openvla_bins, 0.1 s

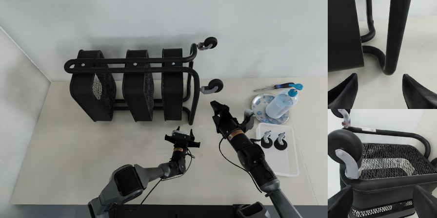R 199 8 772, -31 -61 73, 26 69 68, 75. L 103 107 989, 24 -61 76, 97 20 -15, 56. Camera 1034, -4 -45 -89

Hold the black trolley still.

125 123 127 127 123 132 190 132 127 130 130 126 126 142
